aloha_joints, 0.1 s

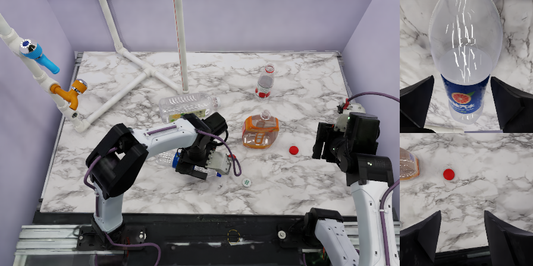R joints -8 43 48 -51 0 0, 210 -333 189, 69 -10 -71, -15 -99 0, 60. L joints -49 109 74 -53 0 58, 241 75 38, 2 -2 -100, -95 30 -3, 80. Camera -168 40 957, 49 -1 -87, -1 -100 0
[-0.857, 1.907, 1.294, -0.924, 0.001, 1.007, 0.90, -0.139, 0.746, 0.845, -0.883, 0.007, 0.004, 0.67]

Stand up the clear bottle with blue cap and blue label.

[-0.855, 1.917, 1.263, -0.897, 0.003, 1.000, 0.86, -0.139, 0.746, 0.845, -0.884, 0.007, 0.004, 0.67]
